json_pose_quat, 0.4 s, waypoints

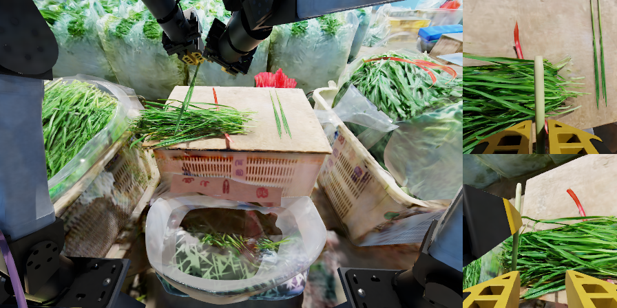R 413 49 248, 73 41 -55, 7 -84 -53, 29. L 481 111 231, 44 -33 -84, -6 -94 34, 7. Camera -73 -1 404, 72 2 -69, 4 -100 0
{"right": {"position": [0.413, 0.049, 0.248], "rotation": [0.267, -0.878, 0.077, -0.390], "gripper": 0.029}, "left": {"position": [0.481, 0.111, 0.231], "rotation": [0.176, 0.958, 0.012, 0.226], "gripper": 0.007}}

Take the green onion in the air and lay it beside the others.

{"right": {"position": [0.413, 0.061, 0.244], "rotation": [0.250, -0.881, 0.087, -0.392], "gripper": 0.030}, "left": {"position": [0.487, 0.093, 0.224], "rotation": [0.173, 0.959, 0.028, 0.222], "gripper": 0.004}}
